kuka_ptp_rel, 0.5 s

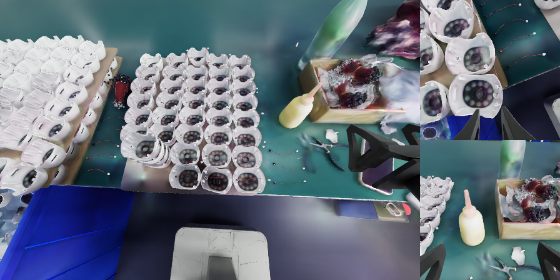R joints 32 -4 -2 127 -3 -25 1, 438 -247 191, 94 0 -35, 1 -100 2, 89. L joints -25 112 -42 -124 77 -14 -21, 317 469 143, 60 -9 -80, -37 -91 -17, 21. Camera 312 39 424, 40 4 -92, 4 -100 -2

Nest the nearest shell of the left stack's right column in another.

L: PTP_REL {A1 -2.34, A2 -9.29, A3 5.79, A4 3.05, A5 -4.27, A6 6.75, A7 -3.60}
L: GRIP(21.8)
